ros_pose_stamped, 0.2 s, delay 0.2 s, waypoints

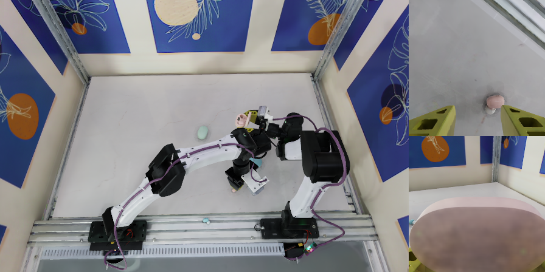R 356 -150 165, 34 94 0, 94 -34 0, 58. L 153 -147 59, -25 -13 -96, -60 80 5, 35. Camera -179 -9 961, 52 0 -86, -2 -100 -1
right_pose: {position: {x: 0.3560, y: -0.1504, z: 0.1654}, orientation: {x: -0.578, y: -0.407, z: -0.577, w: 0.408}}
right_gripper: {position: 0.0583}
left_pose: {position: {x: 0.1530, y: -0.1468, z: 0.0586}, orientation: {x: 0.318, y: -0.937, z: 0.020, w: 0.141}}
left_gripper: {position: 0.0350}

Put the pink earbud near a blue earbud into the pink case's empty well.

right_pose: {position: {x: 0.3560, y: -0.1500, z: 0.1655}, orientation: {x: -0.580, y: -0.406, z: -0.577, w: 0.407}}
right_gripper: {position: 0.0177}
left_pose: {position: {x: 0.1529, y: -0.1241, z: 0.0481}, orientation: {x: 0.296, y: -0.944, z: -0.040, w: 0.143}}
left_gripper: {position: 0.0359}
